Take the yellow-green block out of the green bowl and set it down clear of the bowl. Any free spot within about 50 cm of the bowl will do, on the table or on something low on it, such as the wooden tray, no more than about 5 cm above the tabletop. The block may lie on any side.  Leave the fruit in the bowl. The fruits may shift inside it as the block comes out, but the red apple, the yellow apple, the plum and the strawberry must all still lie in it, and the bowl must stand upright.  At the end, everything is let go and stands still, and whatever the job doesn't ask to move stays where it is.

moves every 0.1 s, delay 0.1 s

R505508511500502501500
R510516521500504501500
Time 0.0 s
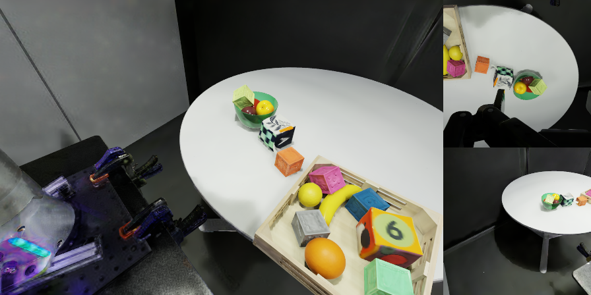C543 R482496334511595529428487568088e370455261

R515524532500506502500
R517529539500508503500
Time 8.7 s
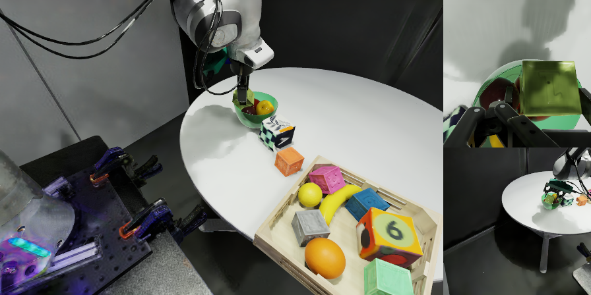C543 R518596419509596526513473596066e451459343

R499500500500500500460
R499501500499500500460
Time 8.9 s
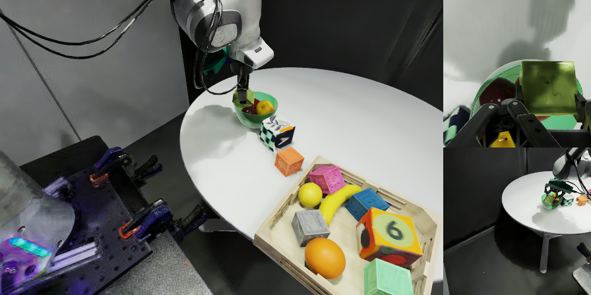C543 R518596419509596526513473595049e451459343

R499502499499500500460
R499502498499500500460
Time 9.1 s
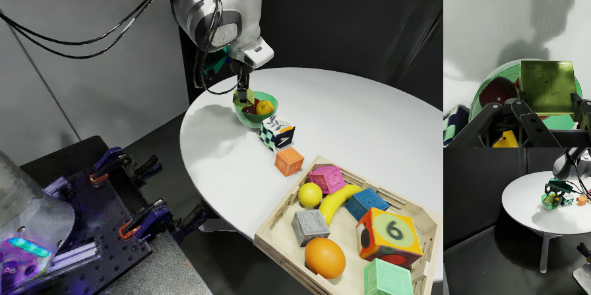C543 R518596419509596526513473595046e451459343

R499502498499500500460
R499501498
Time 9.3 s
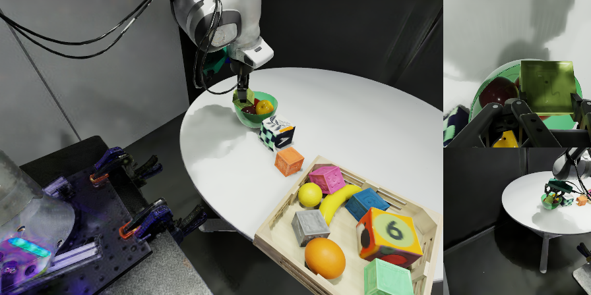C543 R518596419509596526512473595046e450459343

R499501498
R500501498
R500501498
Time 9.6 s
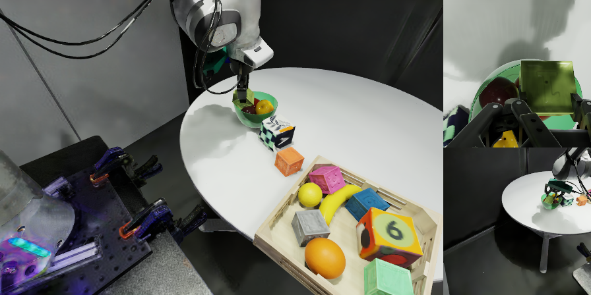C543 R518596419509596526512473596046e450459343

R500495498
R500488498
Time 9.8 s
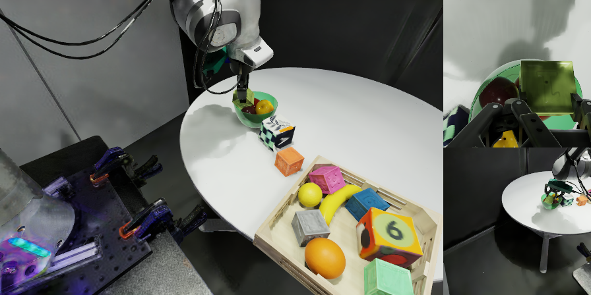C543 R518596419509596526512473596046e450459343

R498475498499500502490
R497462498499500504490
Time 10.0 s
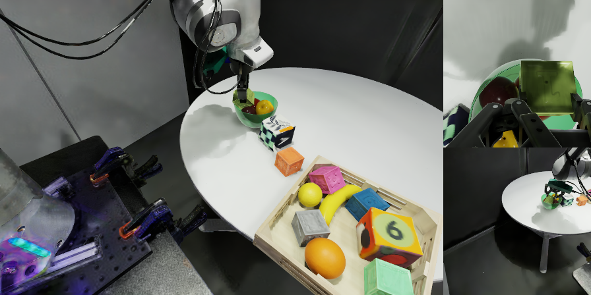C543 R518596419509596526512473596046e450459343

R488450500498501510490
R481441501498501515490
